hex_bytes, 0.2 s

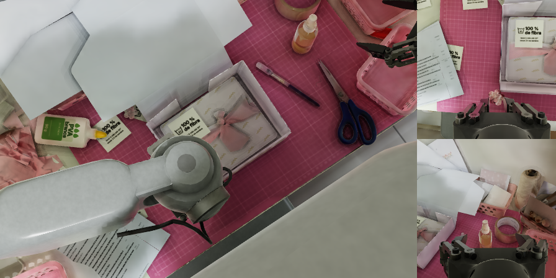R 275 867 383, -67 61 42, 54 0 84, 89. L -18 968 95, 1 100 -1, 78 0 62, 27. Camera 1068, 0 98 21, 100 0 0

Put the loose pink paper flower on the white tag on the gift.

800800800800800800000A229538148067FC7F9C65
